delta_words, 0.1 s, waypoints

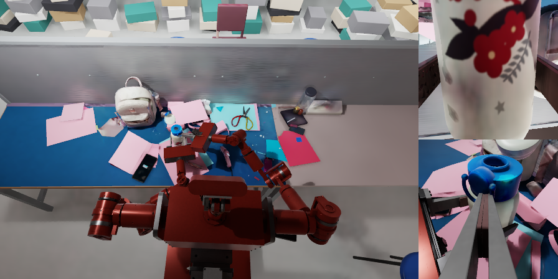R -112 1062 634, -83 44 35, 40 1 92, 0. L -153 1127 663, -15 24 96, -99 0 -15, 75. Camera 1251, 2 87 50, 100 -2 0

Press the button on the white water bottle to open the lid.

R right 6 near 8 tipright 1 L right 2 cw 1 tipleft 1 open 19
